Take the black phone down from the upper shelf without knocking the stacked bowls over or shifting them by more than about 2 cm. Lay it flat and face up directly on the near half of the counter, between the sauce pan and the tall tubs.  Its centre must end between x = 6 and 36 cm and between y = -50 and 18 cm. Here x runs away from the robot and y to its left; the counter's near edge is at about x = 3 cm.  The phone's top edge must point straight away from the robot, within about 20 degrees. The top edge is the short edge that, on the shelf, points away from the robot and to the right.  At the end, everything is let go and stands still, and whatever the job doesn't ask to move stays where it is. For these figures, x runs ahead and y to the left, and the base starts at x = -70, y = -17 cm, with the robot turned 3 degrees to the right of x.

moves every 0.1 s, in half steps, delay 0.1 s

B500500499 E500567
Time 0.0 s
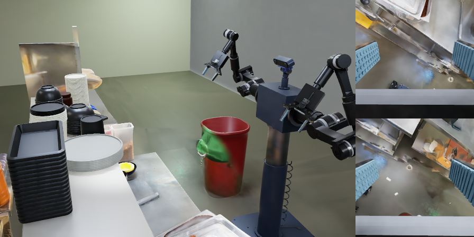C520 R555634844445581483432468566084 L628636605446582482429466561087 E500528

E500567
E500522
hold
hold
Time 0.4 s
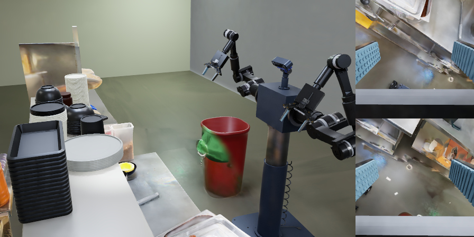C520 R555634844444581483432468566084 L628636605446582482429466561086 E500538

B504503500
B509505500
B513508499
B515510499
B516511500
B516511500
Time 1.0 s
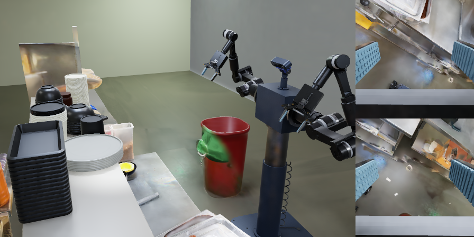C520 R553634841444581483432468566084 L625636603446582482429466561086 E500538

B516511500
B516511500
B516511500
B516510500
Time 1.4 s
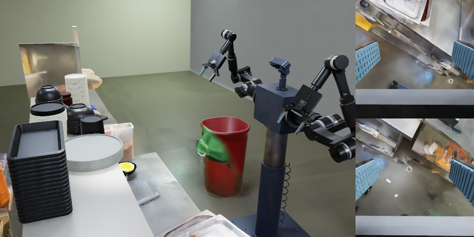C520 R549634837444581483432468566084 L622636599446582482429466561086 E500538

B516510500
B516510500
B516511500
B516511500
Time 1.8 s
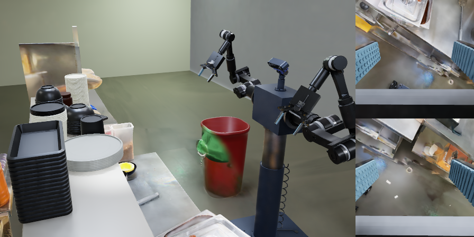C520 R546634833444581483432468566084 L618636595446582482429466561086 E500538

B516511500
B516511500
B515511500
B515511500
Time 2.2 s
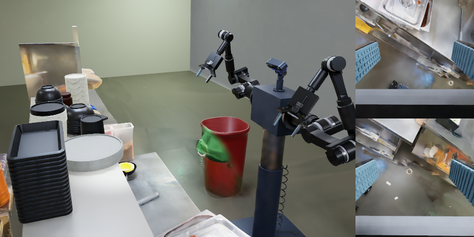C520 R543634830444581483432468566084 L615636591446582482429466561086 E500538

B515511500
B516511500
B516511500
B516511500
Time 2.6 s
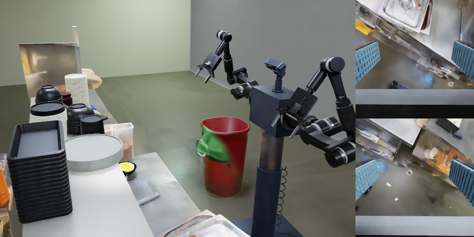C520 R539634825444581483432468566084 L612636587446582482429466561086 E500538

B516511499
B516511500
B516510500
B516510500
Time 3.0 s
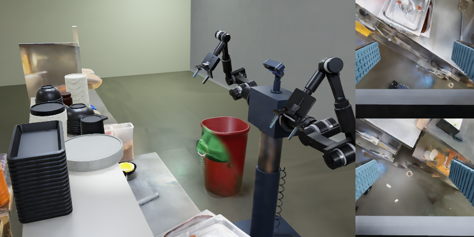C520 R537634822444581483432468566084 L609636584446582482429466561086 E500538

B516510500
B516511500
B516511500
B516511500
